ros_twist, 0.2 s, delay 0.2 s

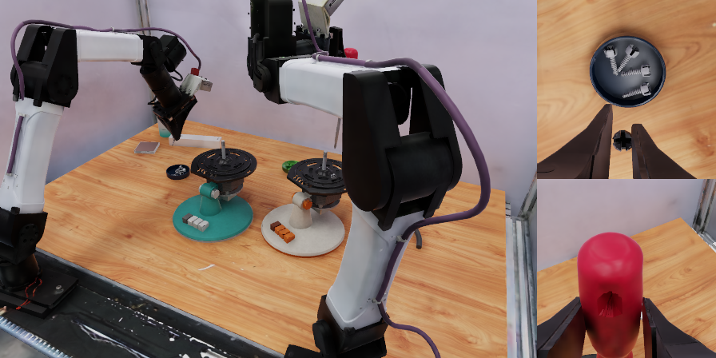R 370 -197 369, 82 -58 -1, -58 -82 0, 28. L 478 242 124, 40 -17 -90, -47 -88 -4, 10. Camera -369 -308 585, 81 28 -52, 33 -94 1

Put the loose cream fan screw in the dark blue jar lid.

right_twist: {linear: {x: 0.000, y: 0.000, z: 0.000}, angular: {x: 0.01, y: -0.01, z: 0.00}}
right_gripper: {position: 0.000}
left_twist: {linear: {x: 0.005, y: 0.016, z: -0.025}, angular: {x: 0.00, y: 0.02, z: 0.02}}
left_gripper: {position: 0.004}
